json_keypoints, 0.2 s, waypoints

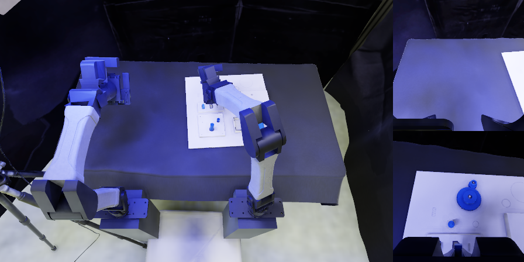R 440 -100 65, 64 -2 -77, 6 -99 8, 10. L 340 247 227, 74 0 -67, -2 -100 -2, 73. Camera -162 -27 917, 47 0 -88, -1 -100 0
{"right": {"points": [363.8, -96.7, 157.5, 439.6, -84.9, 64.0, 441.4, -114.3, 66.5]}, "left": {"points": [250.7, 247.9, 307.5, 338.6, 200.7, 226.1, 340.5, 294.1, 227.6]}}

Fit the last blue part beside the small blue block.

{"right": {"points": [363.6, -93.1, 143.2, 437.9, -88.3, 48.6, 439.0, -108.2, 50.5]}, "left": {"points": [250.8, 248.0, 307.5, 338.5, 200.6, 225.9, 340.5, 294.1, 227.4]}}
